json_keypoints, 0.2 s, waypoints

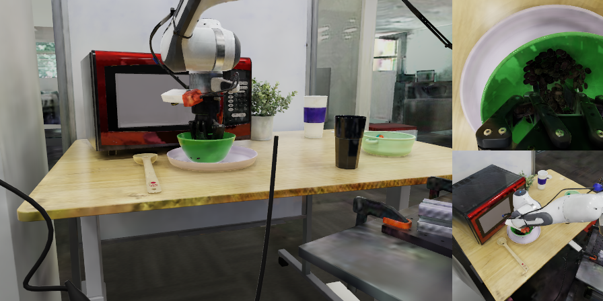R 622 214 18, 0 2 -100, 100 6 0, 40. Camera -178 673 219, 82 -54 -20, -55 -84 0
{"arm": {"points": [622.0, 212.1, 138.2, 591.6, 212.1, 18.4, 651.5, 215.8, 18.2]}}

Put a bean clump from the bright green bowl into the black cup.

{"arm": {"points": [621.6, 210.9, 146.4, 610.9, 211.1, 26.5, 631.3, 211.4, 26.4]}}
